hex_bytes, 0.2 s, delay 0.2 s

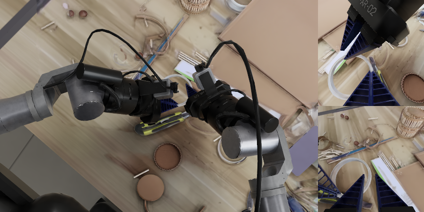R 89 915 286, -42 61 67, 85 1 53, 25. L 44 925 229, 78 62 4, 5 0 -100, 3. Camera 1023, 0 97 24, 100 0 0

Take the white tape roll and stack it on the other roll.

7E080182A800800800C39800800800800800800FFF
